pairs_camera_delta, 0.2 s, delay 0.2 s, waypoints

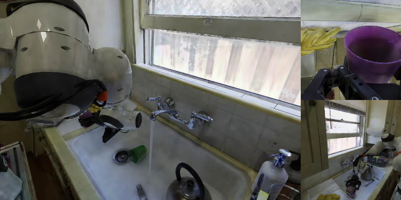R -346 93 845, -87 2 49, -45 36 -82, 67. Camera 547, 1 -89 -47

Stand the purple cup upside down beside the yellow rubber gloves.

position x=-28 y=-25 z=+16 rotation rx=+15.4 ry=-2.1 rz=+21.6 grip=-40
